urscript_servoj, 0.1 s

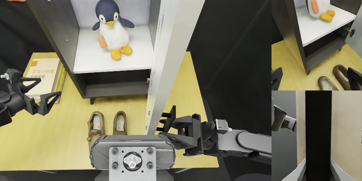R joints -37 67 78 -138 -47 10 -30, 191 -76 491, 13 93 34, 99 -13 0, 30. L joints 65 -92 -89 128 77 5 -5, 355 295 426, 76 -50 -41, -54 -84 1, 98. Camera 61 -1 886, 52 -1 -85, -1 -100 1
servoj([-0.6534, 1.1764, 1.3665, -2.4152, -0.8225, 0.1672, -0.5196]) # right
rq_move(178) # right
servoj([1.1283, -1.6015, -1.5519, 2.2355, 1.3493, 0.0949, -0.0835]) # left
rq_move(4) # left

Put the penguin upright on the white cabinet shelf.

servoj([-0.6510, 1.1731, 1.3676, -2.4112, -0.8201, 0.1629, -0.5192]) # right
rq_move(255) # right
servoj([1.1102, -1.6593, -1.5738, 2.2078, 1.3342, 0.0460, -0.0237]) # left
rq_move(0) # left
